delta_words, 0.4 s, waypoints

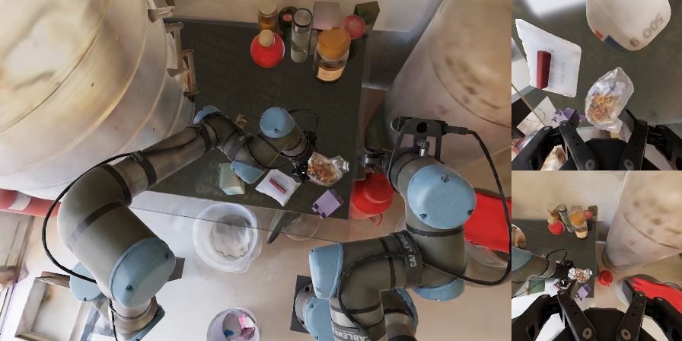R 231 752 205, 9 88 46, 99 -3 -15, 88. L 89 1098 268, 32 94 -10, 29 1 96, 87. Camera 1681, -7 97 22, 100 8 0

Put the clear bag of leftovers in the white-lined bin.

L right 11 down 32 near 2 tipaway 0 open 1
